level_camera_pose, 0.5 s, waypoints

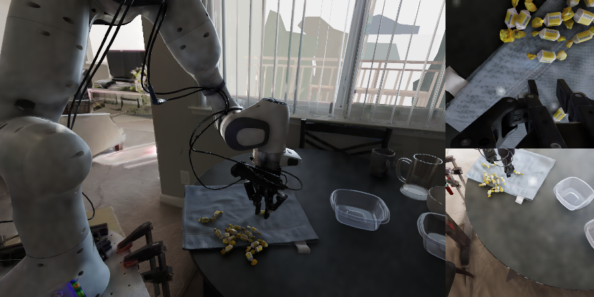R 124 485 631, -3 100 -2, -77 -1 64, 28. Camera 557, 0 40 92, 100 0 0
R531621408497600498423499564028

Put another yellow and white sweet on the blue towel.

R522620383500600500402500481028
